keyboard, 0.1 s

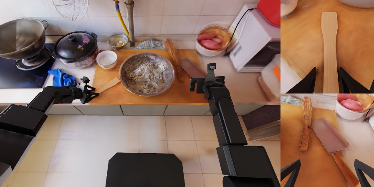R 312 523 377, 11 56 82, 99 -15 -3, 99. L -269 621 367, 59 65 48, 62 1 -78, 42. Base. Camera 658, -1 87 50, 100 1 0

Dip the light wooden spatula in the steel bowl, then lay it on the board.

R> x1 L> a1 x42 B 0 0 0.1
